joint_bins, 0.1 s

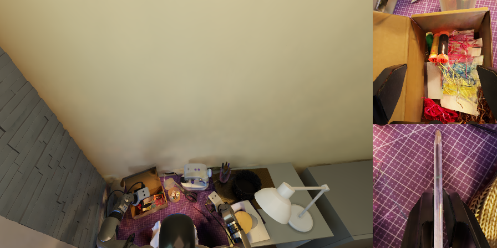R joints -22 -38 11 -9 16 57 29, 296 -172 21, 49 32 -81, 59 -81 4, 8. L joints -71 83 -78 13 -48 1 -43, 326 200 103, 37 -54 -76, -92 -34 -20, 72. Camera -88 -34 1122, 69 0 -72, -3 -100 -3

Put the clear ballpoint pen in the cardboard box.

128 128 128 128 128 128 128 0 128 128 128 128 128 128 128 227
